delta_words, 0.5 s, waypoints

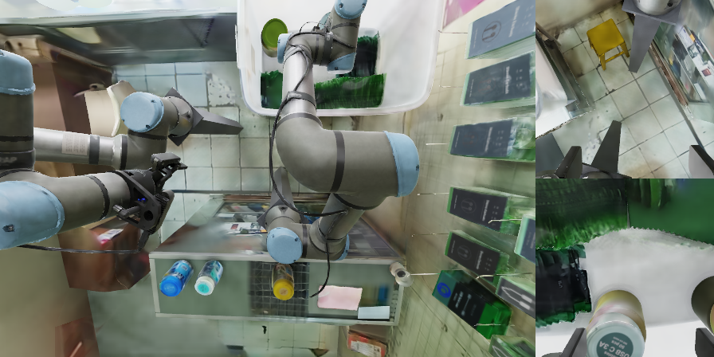R 182 929 355, 1 100 6, -100 0 10, 88. L -258 513 -114, 18 98 -10, -47 0 -88, 87. Camera 1257, -5 98 -20, 100 6 0

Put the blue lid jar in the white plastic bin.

R left 94 up 121 near 151 tipaway 3 ccw 20 close 1 L right 0 tipaway 0
